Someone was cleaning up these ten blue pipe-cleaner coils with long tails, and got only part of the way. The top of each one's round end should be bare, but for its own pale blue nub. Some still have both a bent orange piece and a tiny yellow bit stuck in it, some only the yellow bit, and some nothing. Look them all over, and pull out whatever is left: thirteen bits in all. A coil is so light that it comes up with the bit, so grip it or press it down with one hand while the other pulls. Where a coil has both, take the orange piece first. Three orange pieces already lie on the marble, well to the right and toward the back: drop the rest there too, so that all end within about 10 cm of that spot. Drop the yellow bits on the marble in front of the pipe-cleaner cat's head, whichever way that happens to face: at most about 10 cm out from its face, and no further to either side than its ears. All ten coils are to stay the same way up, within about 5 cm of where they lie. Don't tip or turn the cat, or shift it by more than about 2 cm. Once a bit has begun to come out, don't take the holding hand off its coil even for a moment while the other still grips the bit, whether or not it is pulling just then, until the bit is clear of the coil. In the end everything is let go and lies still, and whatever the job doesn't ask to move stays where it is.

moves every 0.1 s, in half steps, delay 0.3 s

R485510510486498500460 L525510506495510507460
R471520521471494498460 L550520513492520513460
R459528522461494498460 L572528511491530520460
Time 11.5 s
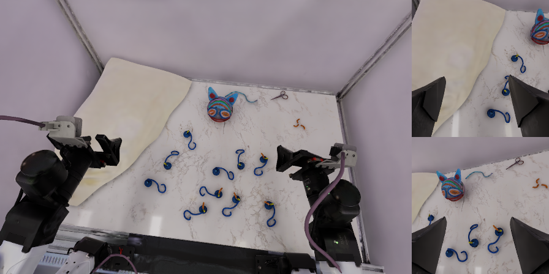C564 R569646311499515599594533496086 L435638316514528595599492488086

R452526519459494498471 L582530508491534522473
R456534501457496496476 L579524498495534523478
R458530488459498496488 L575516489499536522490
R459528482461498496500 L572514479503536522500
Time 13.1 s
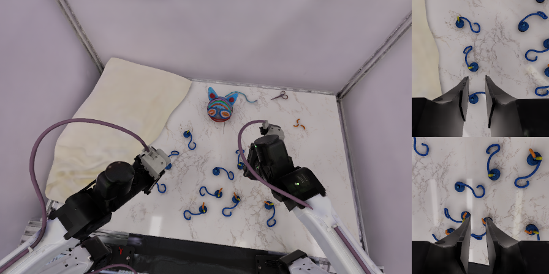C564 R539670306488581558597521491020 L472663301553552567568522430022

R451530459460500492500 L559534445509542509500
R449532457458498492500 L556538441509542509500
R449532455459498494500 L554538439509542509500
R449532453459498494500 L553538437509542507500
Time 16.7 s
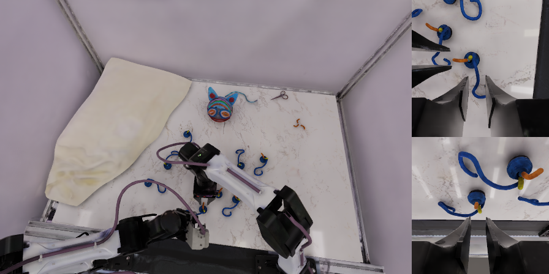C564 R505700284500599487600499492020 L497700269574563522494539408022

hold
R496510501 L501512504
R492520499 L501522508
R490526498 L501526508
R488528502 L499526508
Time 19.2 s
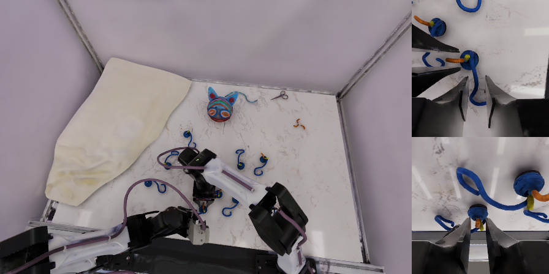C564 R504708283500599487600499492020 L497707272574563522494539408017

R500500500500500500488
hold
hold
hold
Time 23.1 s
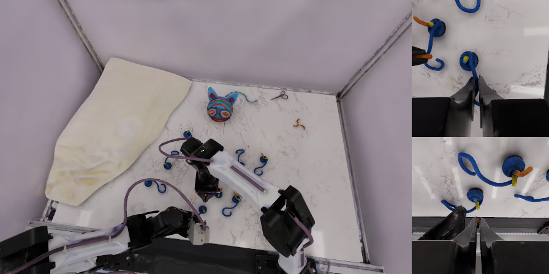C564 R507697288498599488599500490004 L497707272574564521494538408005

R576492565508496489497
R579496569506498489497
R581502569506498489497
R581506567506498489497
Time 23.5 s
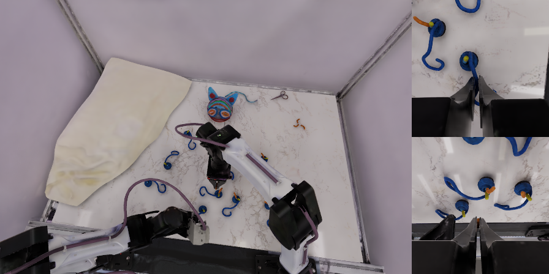C564 R516693298499600492599500486004 L497707272574564521494538408005

R582508565506498489497
R583506567508496489497
R579504567508496489497
R583506567508498489497
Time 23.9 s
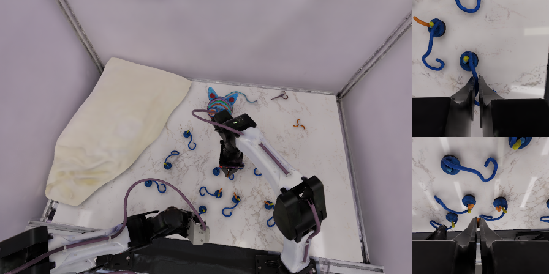C564 R527693308501600496599498484004 L497707272574564521494538408005

R583506569508498489497
R584508564508498489497
R584508564509498491497
R586510564509498491497
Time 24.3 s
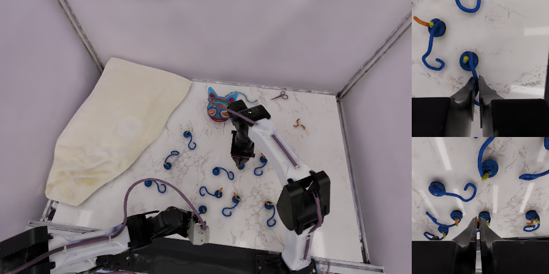C564 R537692318503600500598497482004 L497707272574564521494538408005

R585510566511498490497
R585512568513498490497
R585514570513498490497
R583514569515498492497
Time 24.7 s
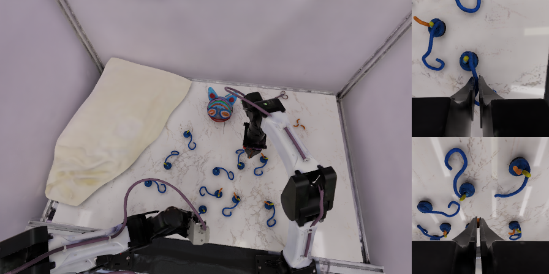C564 R549692326505600504598496480004 L497707272574564521494538408005

R586516572515500492497
R589518570515500492497
R588518572515500492497
R587522570517500491497
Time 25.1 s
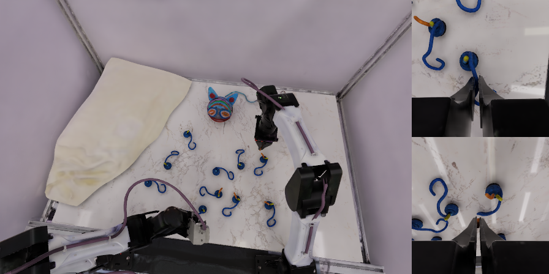C564 R560694334507599508598495479004 L497707272574564522494539408005

R589524570517500489497
R587524568517500489497
R590526572517500491497
R591530569517502491497
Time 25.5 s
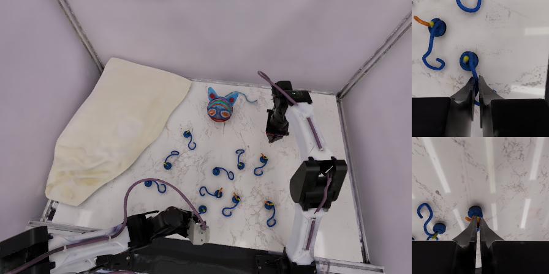C564 R571696342508599513597495476004 L497707272574564522494539408005

R589532566517502491497
R588536564517502491497
R584540564517500491497
R582542565517500491497
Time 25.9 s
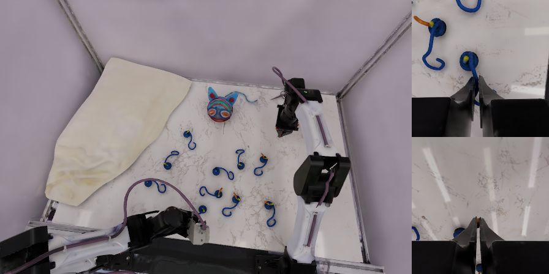C564 R583699350510598519596495474004 L497707272574564522494539408005

R576542560517500493497
R568540552515500494497
R549526541513498494497
R531512534512498496497
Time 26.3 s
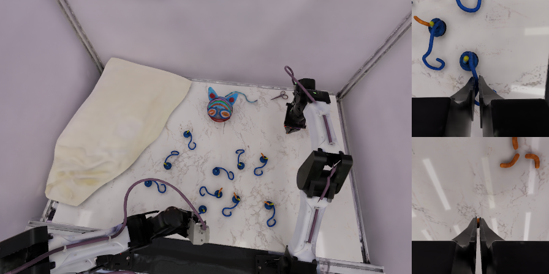C564 R593705357512596524596495472004 L497707272574564522494539408005

R489478508506498497517
R457448486500500498517
R436440467496500501514
R422432453494502501500
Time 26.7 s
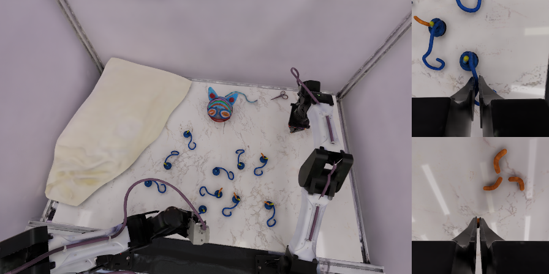C564 R599710360514596526596494471004 L497707272574564522494539408005

R426430450496502499500
R432436449496506499500
R437450447494508499500
R441464444490508499500
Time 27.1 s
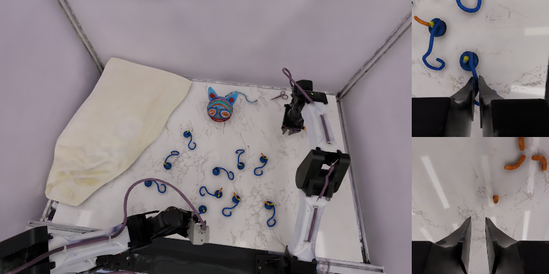C564 R590706355511597521596494473019 L497707272574564522494539408005

R439466440490508499500
R439464440492508499500
R438462438492508499500
R437460441494508499500
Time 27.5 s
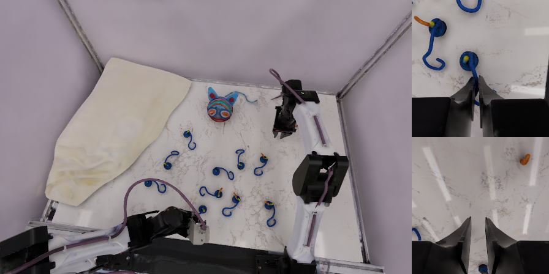C564 R578701348510598516596495473019 L497707272574564522494539408005

R437462441494508499500
R438470438492508499500
R438474434492508499500
R436478435490508501500
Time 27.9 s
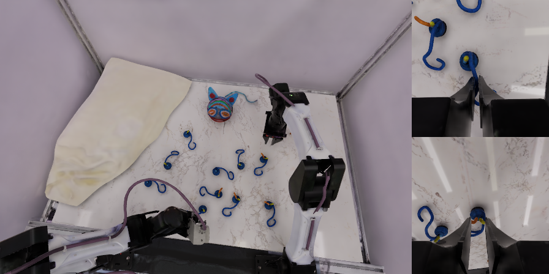C564 R567697340509599510596494473019 L497707272574564522494539408005

R438480434490508501500
R436480435492508503500
R435482431492508503500
R435482431492508503500
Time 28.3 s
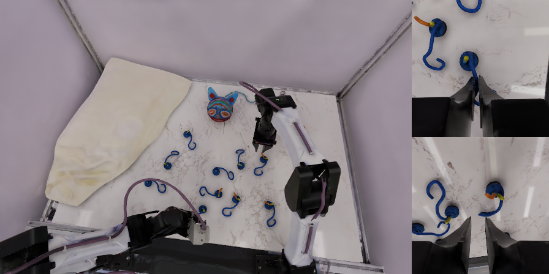C564 R557696331509600504596493472019 L497707272574564522494539408005

R433482433492508503500
R433486433493508505500
R437488431491508505500
R437488429491508505500
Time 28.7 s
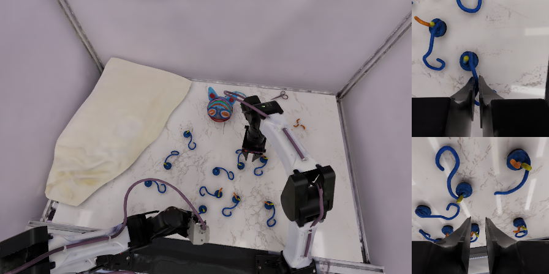C564 R546695321508600499596492472019 L497707272574564522494539408005

R437486429491510505500
R437488429493510505500
R438490426490510503500
R438490426490508503500
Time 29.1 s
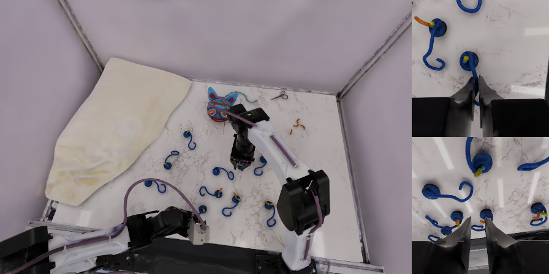C564 R535695312506600495596493472019 L497707272574564522494539408005

R441492428491508505500
R440494426491508505500
R440496424493510505500
R441496430493510507500
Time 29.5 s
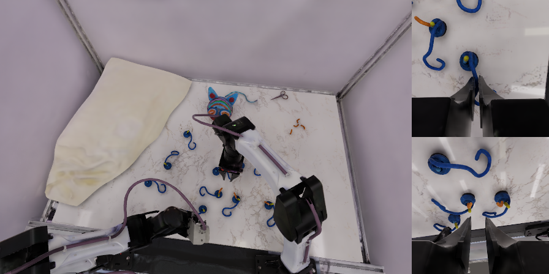C564 R525694302504599490595494471019 L497707272574564522494539408005

R442502434495510507500
R447508443497510507500
R454512452499510506500
R462510461499508504500
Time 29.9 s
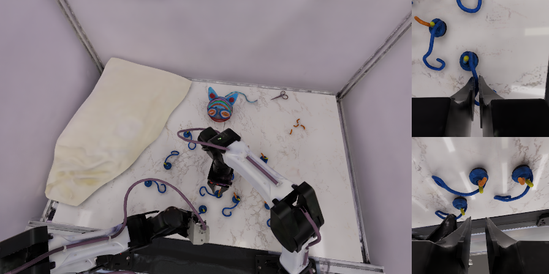C564 R515695291502599485595493471019 L497707272574563522494539408005

R470506474501508504500
R479508483501506504500
R488514488501506504500
R492516489
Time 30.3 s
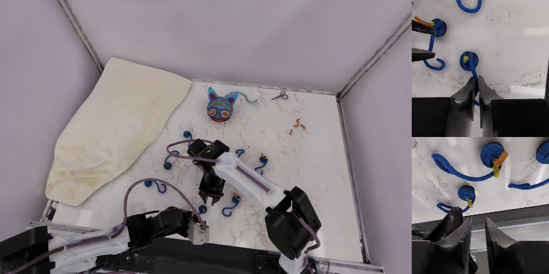C564 R509698283501598483595494469019 L497707272574563522494539408005

R493516491
R493514493
R493516491
R495516491
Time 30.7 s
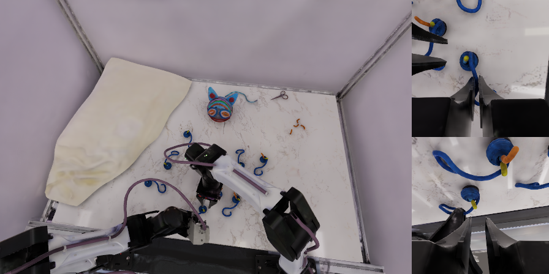C564 R507700281500598483594494467019 L497707272574563522494539408005

R497512492
R499508494
R499504496
R501502496
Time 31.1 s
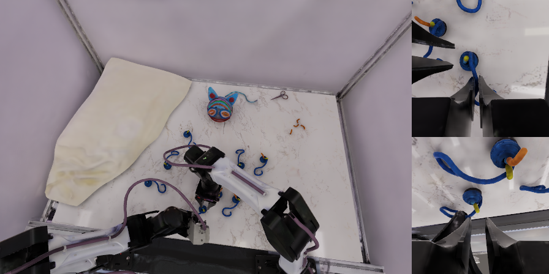C564 R506702281499599483594495467019 L497707272574563522494539408005

R501502496
R501502496
hold
hold
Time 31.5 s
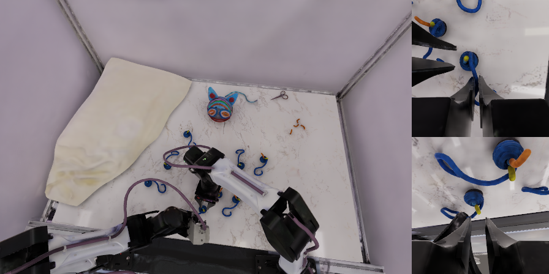C564 R506703281499599483594496467019 L497707272574563522494539408005

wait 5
R500504498
R497512494
R497516494
R495520497
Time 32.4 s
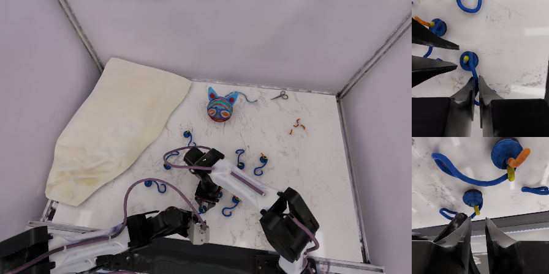C564 R506703280499599483594496466019 L497707272574563522494539408005

R496520501
R496522503
R496520503
R496518503
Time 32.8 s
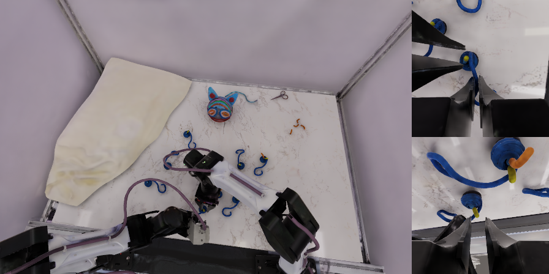C564 R506705279499599483594495467019 L497707272574563522494539408005

R498516502
R500514500
R500514500
R500512500
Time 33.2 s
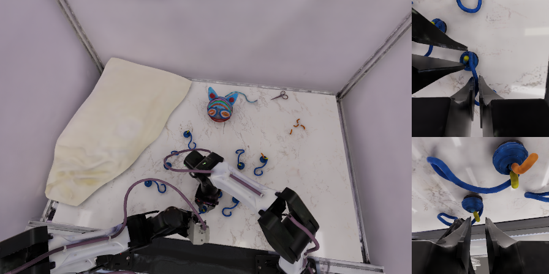C564 R505706279498599484594496467019 L497707272574563522494539408005

R502512500
R502512500
R502510498
R502510498
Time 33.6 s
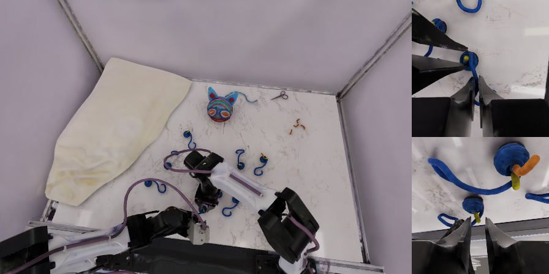C564 R505707279498599484594497466019 L497707272574563522494539408005

R502510498
R502506500
hold
hold
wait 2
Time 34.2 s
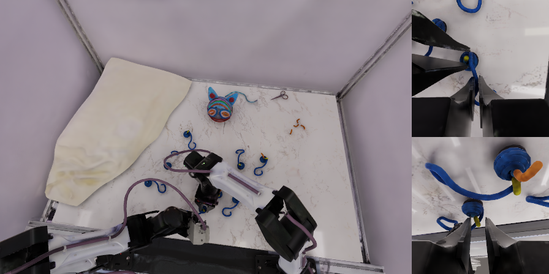C564 R505708279499599483594496466019 L497707272574563522494539408005

R500498500500500500481
R500498500500500500481
R500498500500500500489
hold
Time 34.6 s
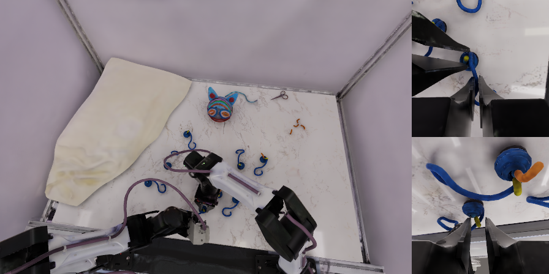C564 R505708279499599483594496466015 L497707272574563522494539408005

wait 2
R500490500
R500482500
R500470500
R500458502
R498446502
R498438502
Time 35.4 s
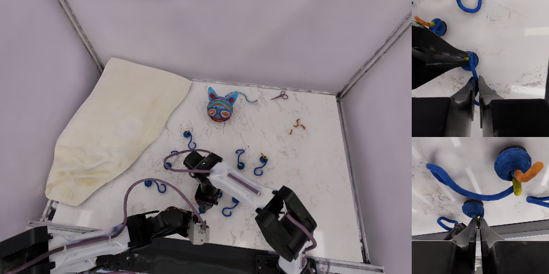C564 R505708279499599483594496466005 L497707272574563522494539408005

R498448502
R500460500
R500468500
R498472502
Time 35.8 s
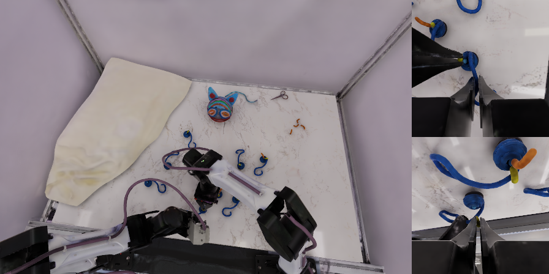C564 R505704279500598482594494467005 L497707272574563522494539408005

R497472505505500505496
R495472505505500505496
R495474505505500505496
R495480505505500503496
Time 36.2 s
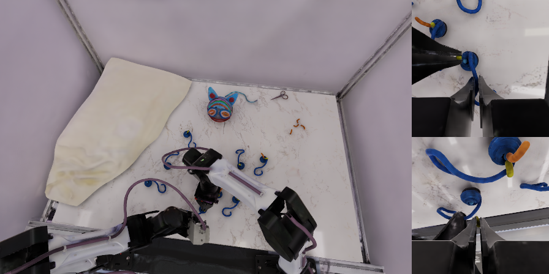C564 R506703279501598481594493467005 L497707272574563522494539408005

R498490502
hold
R500504500
R500504500
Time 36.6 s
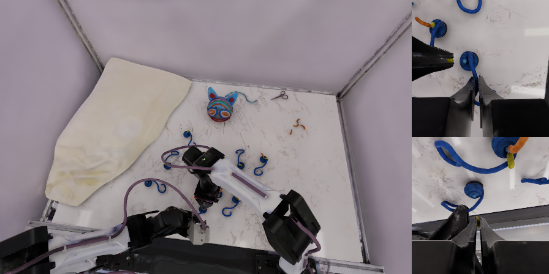C564 R505699280499599483594496467005 L497707272574563522494539408005

R500504500
R500504500
R498504500
R500504500
R498504500
R498504500
R500504500
R501496508502502502496 L498500498500500500527
R506490515504502501496 L500500498500500500527
R508484527509504503496 L498500498500500500523
R512480539510506502496
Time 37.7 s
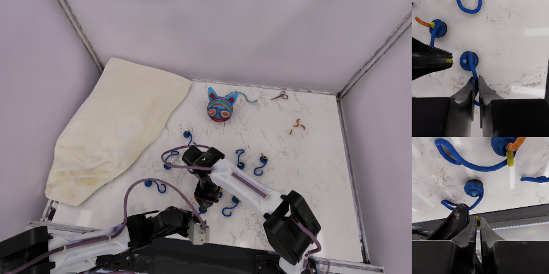C564 R505699279499599483594495467005 L497707272574563522494539408006

R518478552514508502496 L499490496
R524478565518510501496 L499482492
R530480580524510500496 L498462486
R532482592531512502496 L499446482
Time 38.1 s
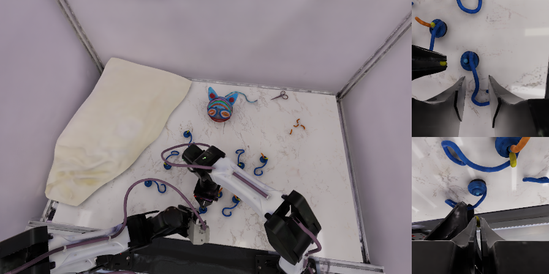C564 R504698282497599485594498465005 L497707272574563522494539408030

R528484593531510502496 L503442479
R527486601535510503496 L505444479
R524484608537510503496 L500454484497502505500
R522486610537510503496 L498460486495502507500
